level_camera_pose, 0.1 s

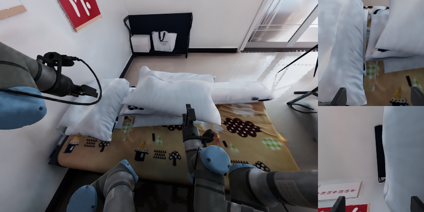R 120 474 353, 0 -3 100, -8 100 3, 87. L -340 337 347, 5 87 48, 100 0 -9, 88. Camera 907, -4 78 63, 100 5 0
R530619338500497600492600503087 L415584337505587548600500491088

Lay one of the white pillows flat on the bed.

R527622338500497600492600503088
